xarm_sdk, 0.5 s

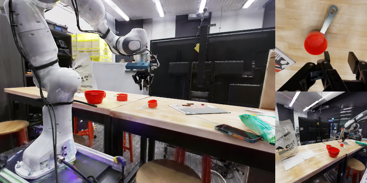R 425 -224 123, 26 -2 -97, -1 100 -3, 38. Camera -393 -570 227, 89 43 -14, 43 -90 3
arm.set_servo_cartesian([424.9, -223.8, 122.6, -178.5, 14.8, -179.1])
arm.set_gripper_position(364)

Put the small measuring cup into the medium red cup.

arm.set_servo_cartesian([409.1, -253.3, 126.1, -179.8, 21.1, -206.0])
arm.set_gripper_position(366)
